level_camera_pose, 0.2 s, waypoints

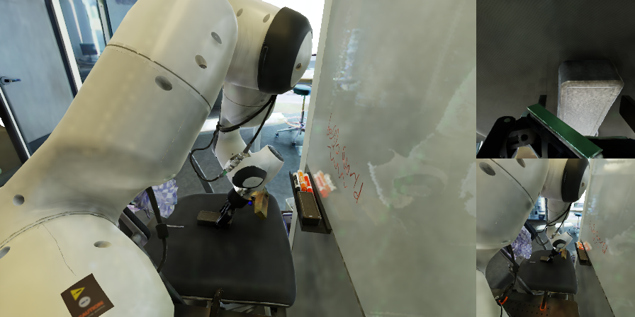R -63 590 664, -53 84 10, -20 -1 -98, 76. Camera 583, 1 45 89, 100 -1 0
R484647416447584510480499402076

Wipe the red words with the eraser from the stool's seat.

R485648416449585509481500402036
